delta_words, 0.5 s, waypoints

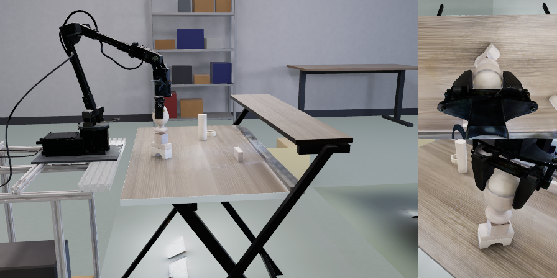R -150 221 1255, 2 100 1, -10 -1 99, 48. Camera 362, 0 24 97, 100 0 0

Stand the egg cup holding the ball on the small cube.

R left 1 down 8 open 8
